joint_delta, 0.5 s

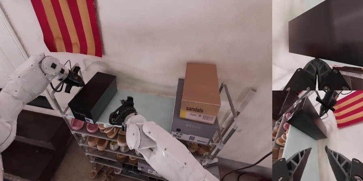R joints -32 -74 22 -99 -16 37 27, 509 182 336, 65 66 -39, 52 0 86, 42. L joints 7 -31 -18 -50 1 -13 -66, 595 467 300, 51 -16 -85, -86 -1 -52, 0. Camera 102 -42 859, 69 26 -68, 36 -93 0

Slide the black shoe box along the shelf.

R500500500500500500500499 L517510501407497582514500
